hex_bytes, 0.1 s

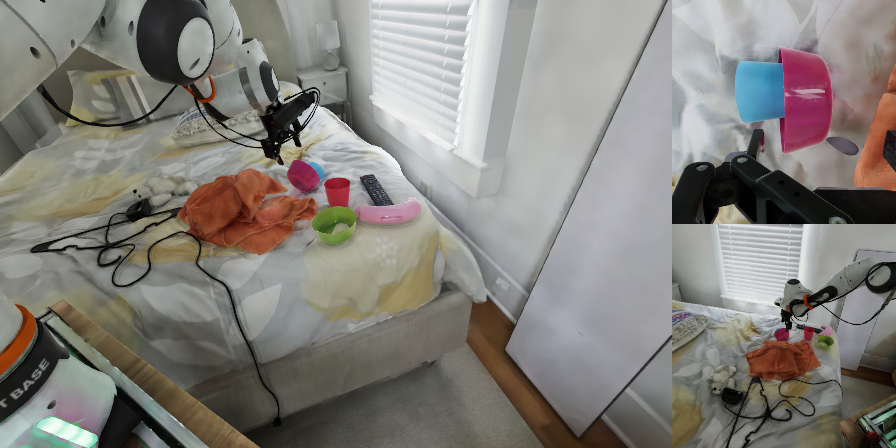R -183 419 971, 16 96 21, -57 27 -78, 89. Camera 535, -5 58 81, 100 9 0

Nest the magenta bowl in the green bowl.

7FB801898800800800000
